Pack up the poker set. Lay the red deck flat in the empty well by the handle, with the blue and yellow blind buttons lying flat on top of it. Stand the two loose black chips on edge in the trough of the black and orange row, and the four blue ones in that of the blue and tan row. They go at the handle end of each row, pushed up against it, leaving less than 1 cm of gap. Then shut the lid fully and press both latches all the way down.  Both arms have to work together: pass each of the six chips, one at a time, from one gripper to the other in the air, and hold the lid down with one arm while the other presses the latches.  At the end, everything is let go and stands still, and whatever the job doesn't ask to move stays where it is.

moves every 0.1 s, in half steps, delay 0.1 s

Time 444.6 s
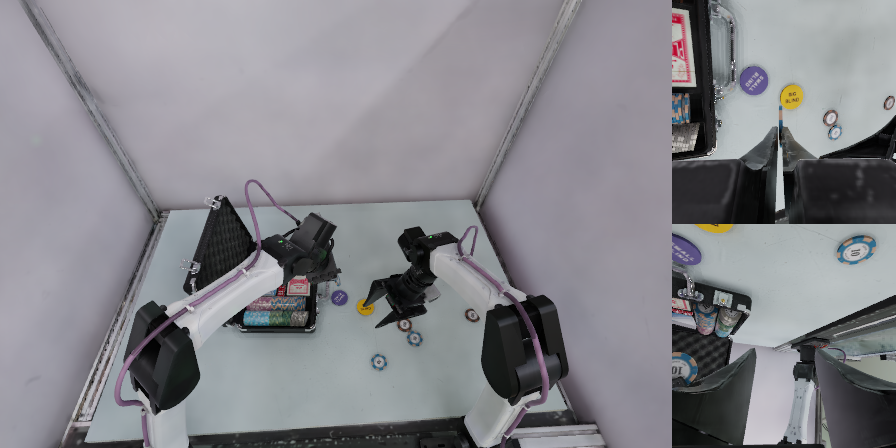C549 R525691334463592489543506410054 L499683361528582550593465507003

R538584446521506435500 L399572484471520559498
R534576463518508447500 L415554486480514545498
R527560487518508463500 L434534491487508529498
R520548501515508477500 L450524498493502520498
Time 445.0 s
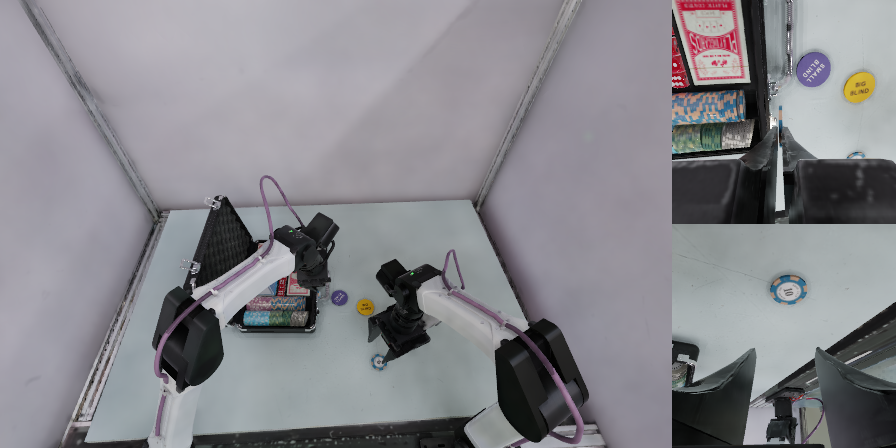C549 R529704319494600493546496411054 L489694360509593536600491498003

R514532511515508487500 L460516500495500512498
R507524512512506493500 L466512501496496510498
R503512514510504494500 L468510499496496508498
R501506514508502496500 L470510497496496508498
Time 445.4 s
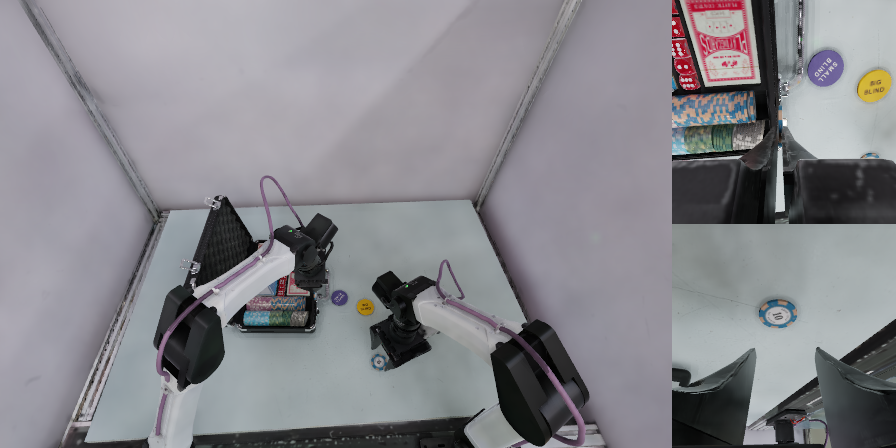C549 R530709318498600496544497410054 L488695360508593535600493496003

R501502512508502496500 L470510497496496508498
R504502510506500496500 L470510497496496508498
R504502508506500496500 L472510495496496508498
R504502506506500496500 L478510493496496508498
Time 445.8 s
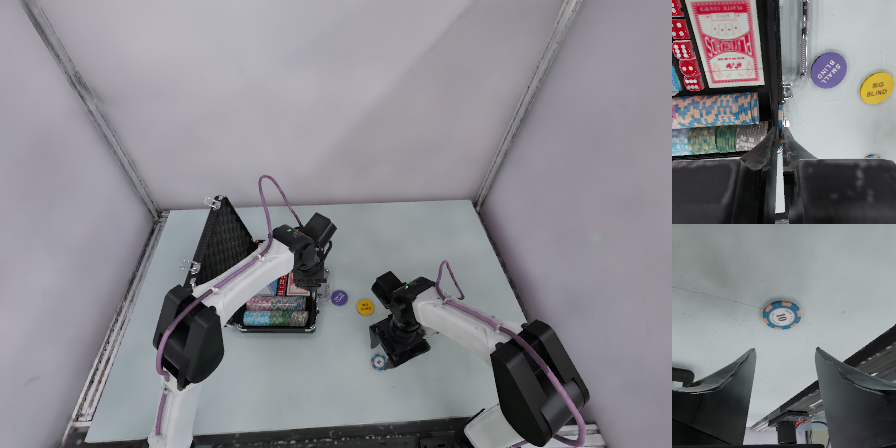C549 R530709319498600497543498410054 L486695361507593535600494497003

R504502506 L486508489496498506498
R502502504 L494502492
L498502494
hold
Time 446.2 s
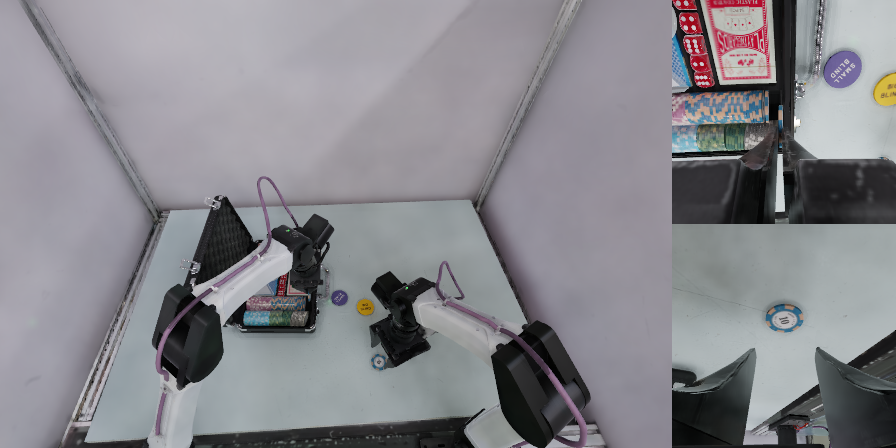C549 R530709320500600500543500410054 L484697360503594534600497498003

L502498498
L504496500
L504494500
L504494500
L504494500
L504496500
L504496500
L502494502
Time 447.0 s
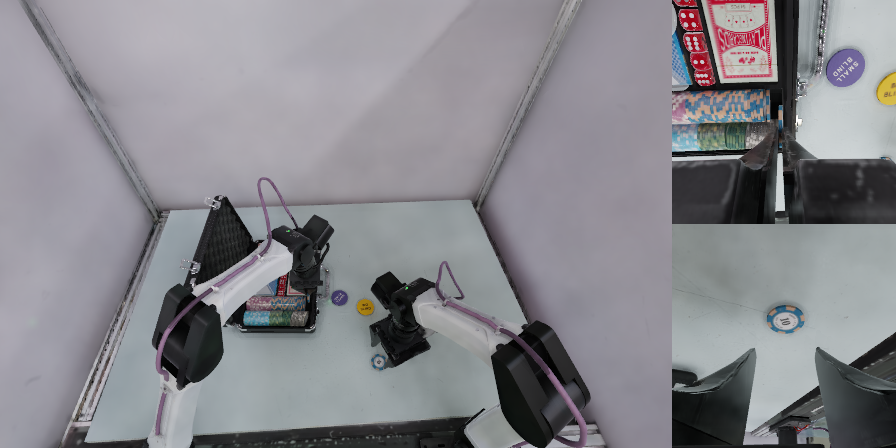C549 R530709320500600500543500410054 L483697359503594533600498498001

L502496502
L504496502
L506496502
L504496502
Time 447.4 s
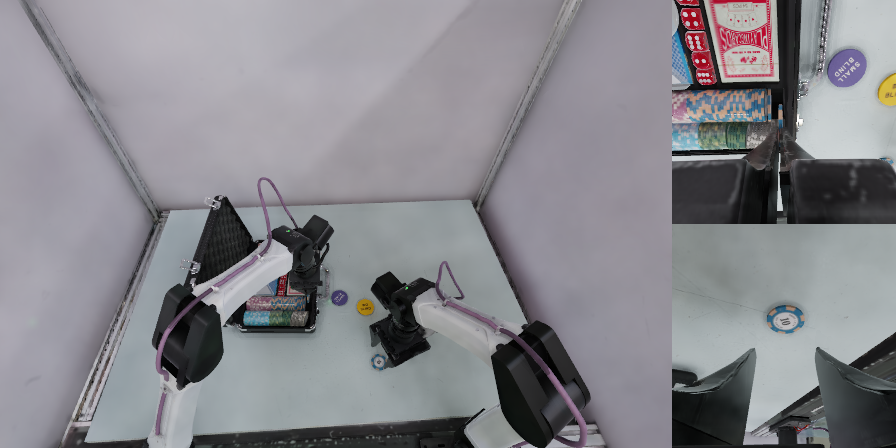C549 R530709320500600500543500410054 L483697359503594533600498499001

L504496502
L502496502
L502496502
L502496502
R500518500 L502506502
R500538502 L502516500
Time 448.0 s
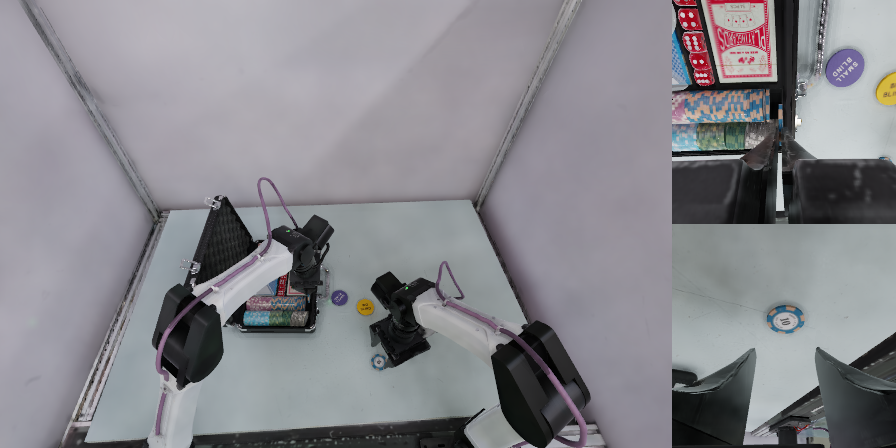C549 R531709320500600500543500410054 L484697359503594533600497499002

R500552502500498498500 L500530500
R498556506 L498542500
R496548510 L492538502
R495538512 L490532506
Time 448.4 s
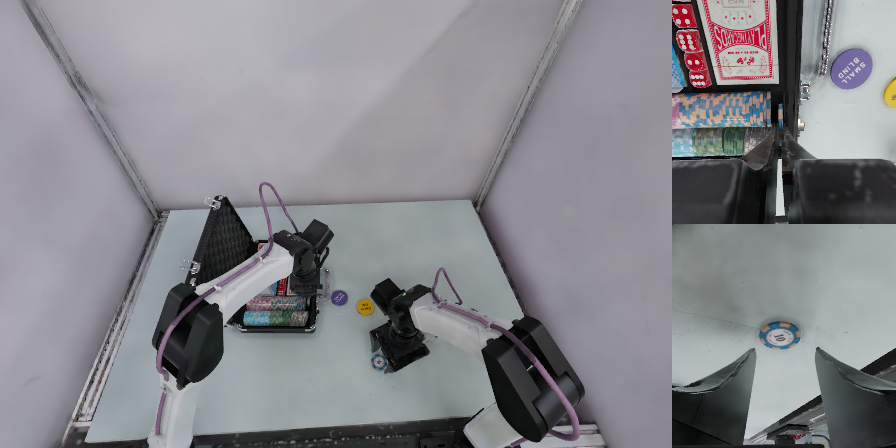C549 R531716319501600498543498410054 L483702359502595532600498499002

R495524512 L488520505
R498516510 L486510509
R500510506 L485500511
R502510504 L485496511
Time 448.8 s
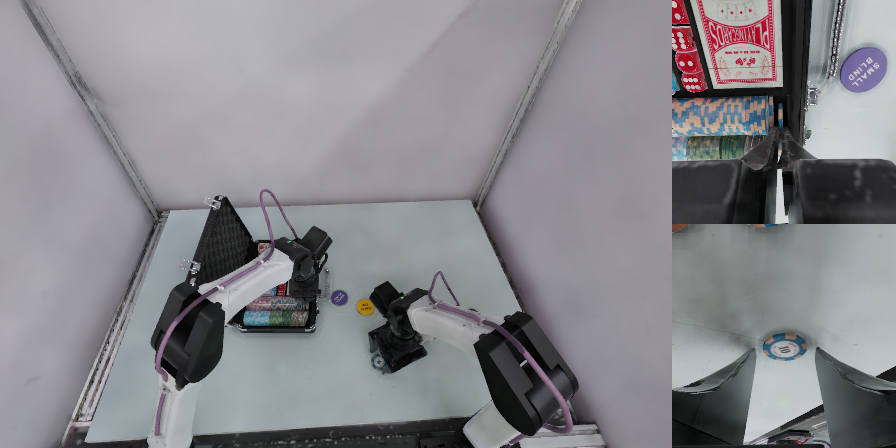C549 R530718320499600500543500410054 L482705358503595532600498499002

R502510502 L488498507
R502508502 L492500504
R502508500 L492502504
R502504502 L494502504
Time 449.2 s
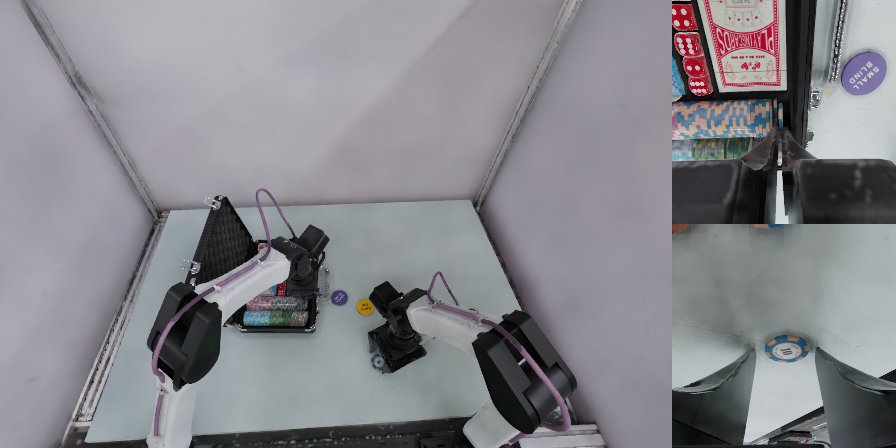C549 R530719320500600499543500410054 L481705359503594533600497498002

R502502502 L492502502
L494500502
L496500502
hold
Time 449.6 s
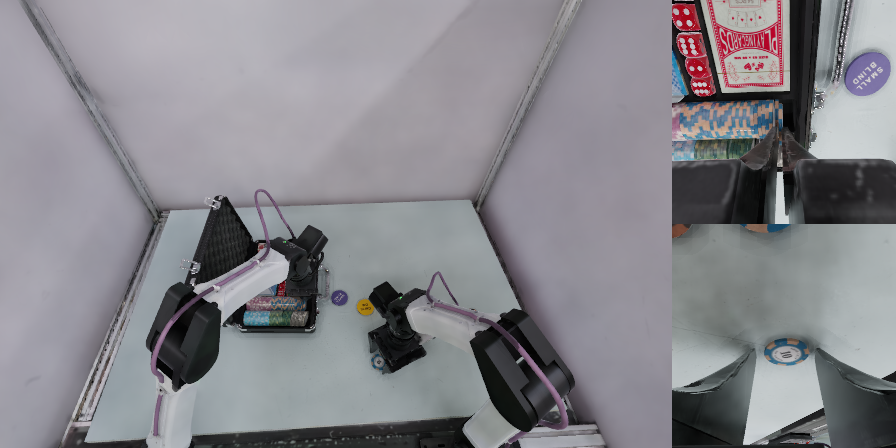C549 R531719320501600500543500410054 L480705359503594533600497498003

hold
hold
hold
hold
R500498500500500500473 L500500500500500500514
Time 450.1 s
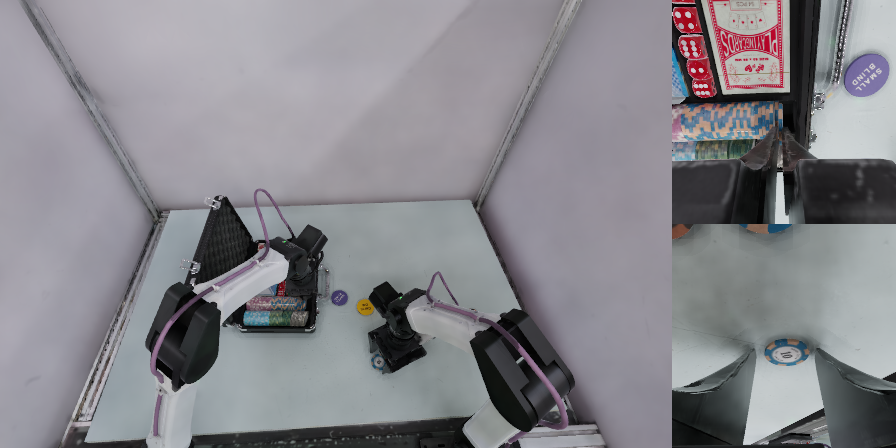C549 R531719320501600500543500410054 L481705359504594534600497498003

R500498500500500500473 L500500500500500500508
R500498500500500500481 L500498500500500500506
R500498500500500500490
R500494500500500500490 L500496500
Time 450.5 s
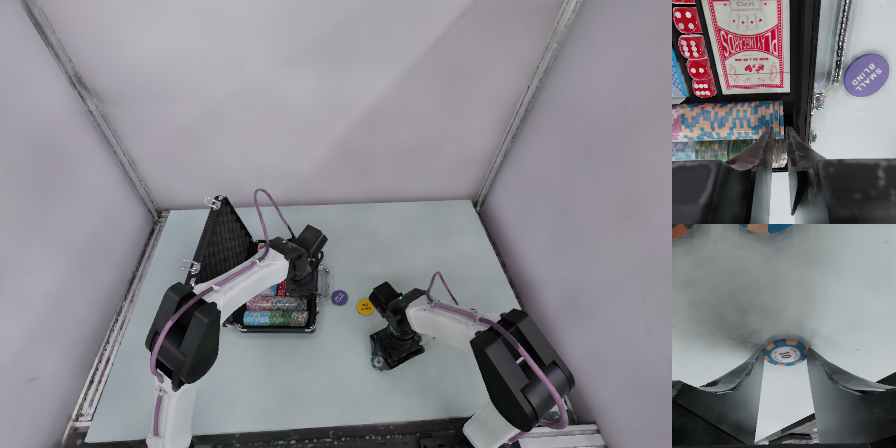C549 R531719320501600500543500410039 L481705359504594534600497498010

R500490500500500500490 L500492500
R498478506500500504490 L502482498500500498500
R495466514500500508490 L504470496502498496500
R489444534497500520490 L516450493505494484500
R480424553497502532490 L531432487509490474500
R471404579492504550490 L553414476514484457518
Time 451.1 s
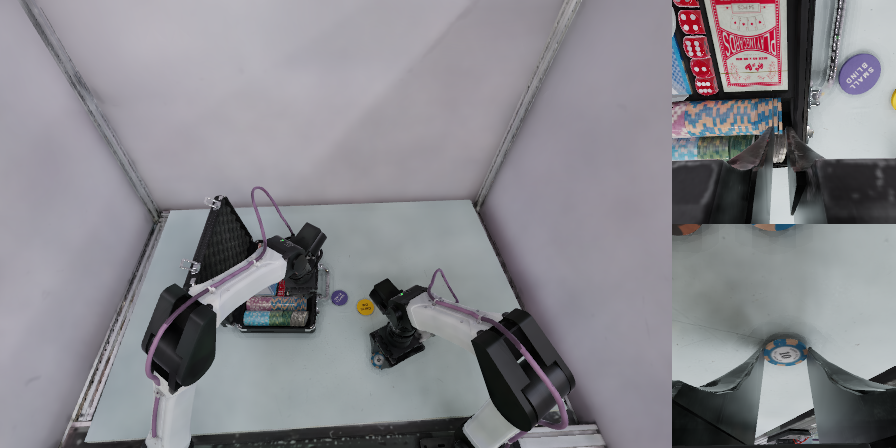C549 R530715324496600499543501410039 L481699359507593537600492499010

R464398589487500564490 L571406469519478443518
R454392598481498577490 L594404466523472427514
R446390600478496585490 L620402467528468415500
R438388587480494585490 L627414476528470415500
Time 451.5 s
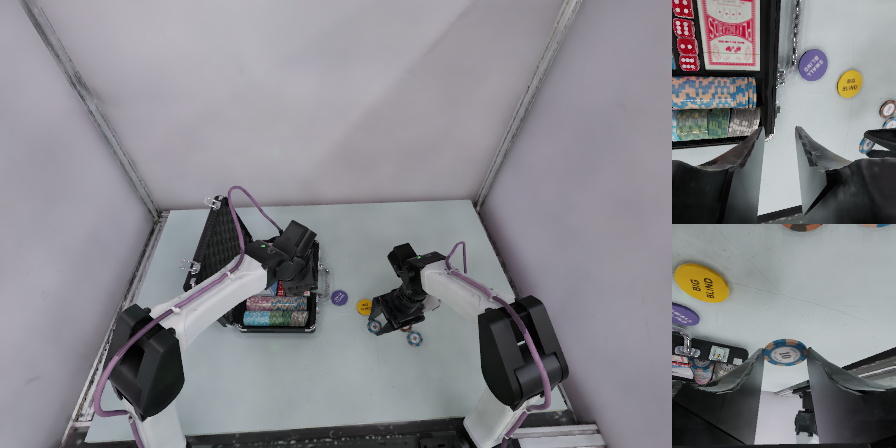C549 R527702342469595496538509408039 L488686354526583549594466509027

R437388573482494581490 L625422489528472419500
R442398548485494569490 L608440505521476433500
R450406534485496559490 L592456512516480447500
R459424514488498546490 L569470517512486462500
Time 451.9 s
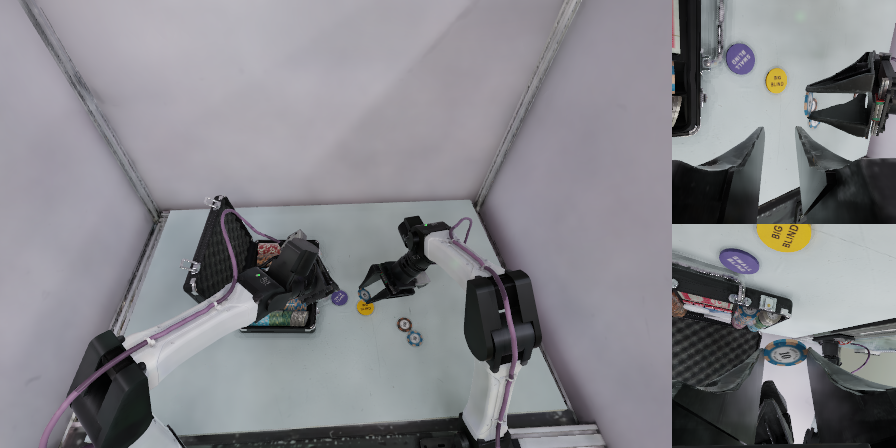C549 R520692354442581490536515408039 L502678350543567561578438513027

R468438503491500534490 L549484516509490476500
R480452499493500524490 L533494513507492484500
R486460499495502518490 L524504509502494492500
R490464504497502516490 L522510503
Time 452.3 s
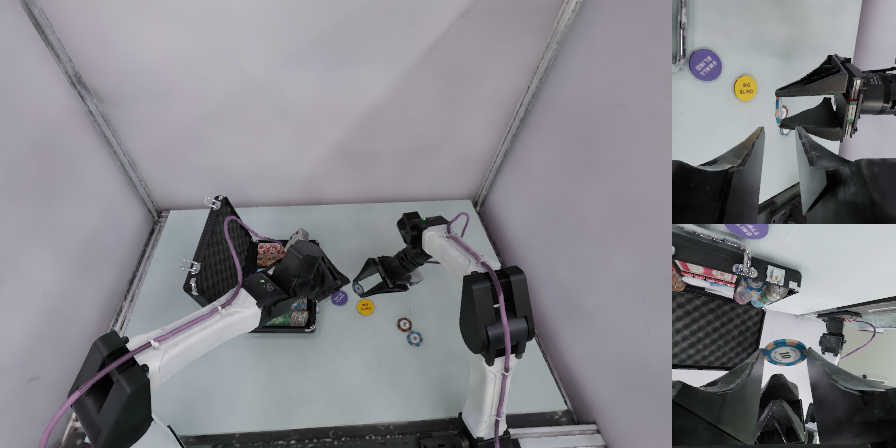C549 R517688354436576487536515408039 L505674352547560565571431513027

R492470504499502514490 L520510501
R492470504499502514490 L520510501
R492470504499502514490 L520510501
R494472504499502512490 L518510503
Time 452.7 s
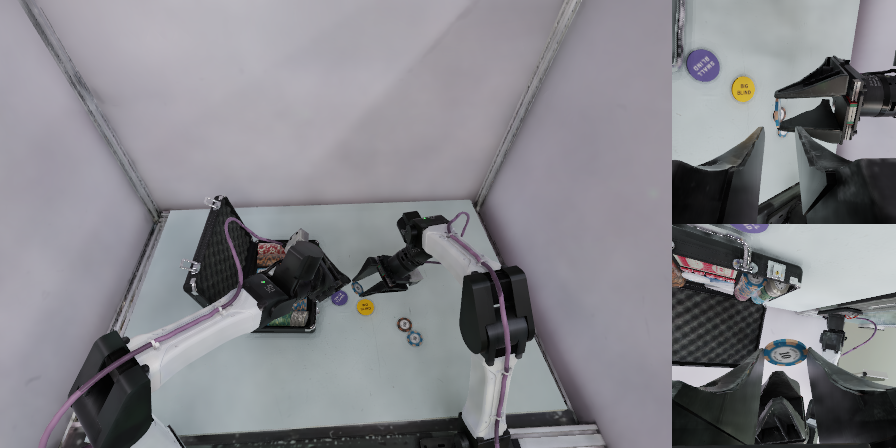C549 R516687354434574487535515408039 L506674352547559566570430514027

R496478504500502510490 L512512505
R498486504 L506508504
R500492502 L502500504
L502494502
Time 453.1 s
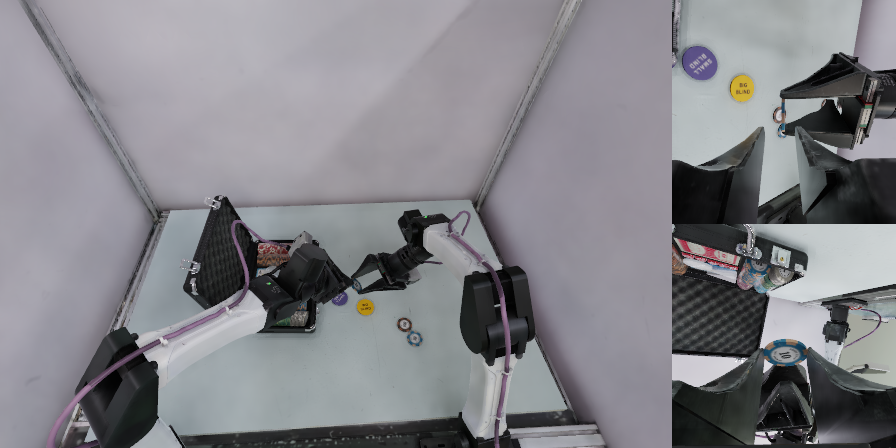C549 R516684354431571487534516407039 L508677352546560565570430515027

L502492502
L502492502
L502494502
L502494502
L502492502
L502494502
L502494500
hold
